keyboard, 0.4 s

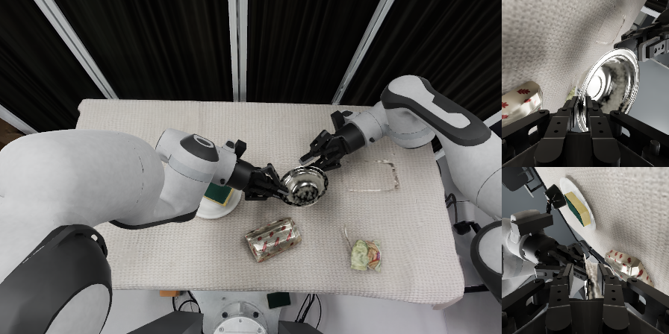R 181 731 295, -84 25 -48, 45 81 -38, 30. L 103 736 216, 88 41 -24, 48 -78 41, 10. Camera 849, 3 93 36, 100 -3 0

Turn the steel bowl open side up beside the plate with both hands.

R> d34 w37 i1 l2 L> a4 f3 w4 i3 e1 j2 x10
